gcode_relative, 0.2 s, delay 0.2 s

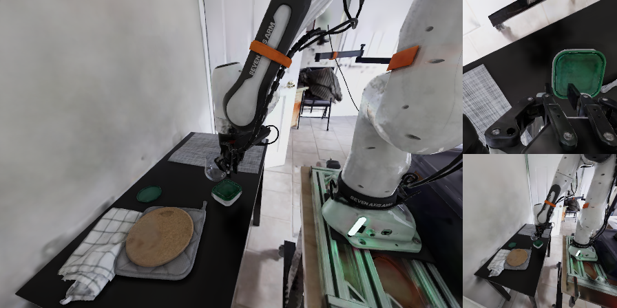R 369 -48 87, -1 1 -100, 40 91 0, 26. Camera 208 414 479, 28 -80 -54, -95 -30 -4

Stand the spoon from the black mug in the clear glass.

G91 G1 X16.1 Y-42.5 Z24.2 A0.0 B-0.3 C-3.0 S45.5
